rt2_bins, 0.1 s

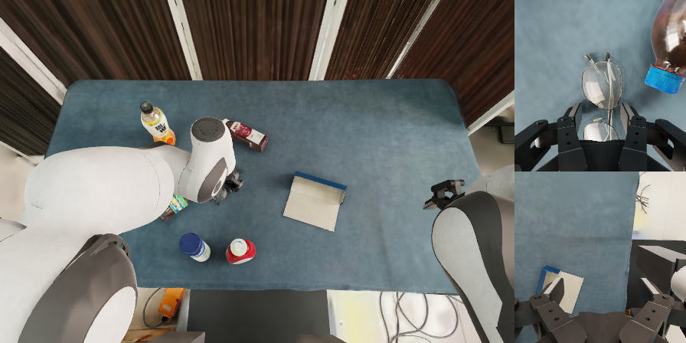R 329 -369 304, -1 -1 -100, -100 -2 1, 85. L 528 77 18, 0 0 -100, 51 86 0, 46. Camera 213 -26 863, 39 0 -92, 1 -100 0

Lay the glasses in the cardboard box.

0 128 128 128 128 128 128 0 129 128 127 128 128 128 129
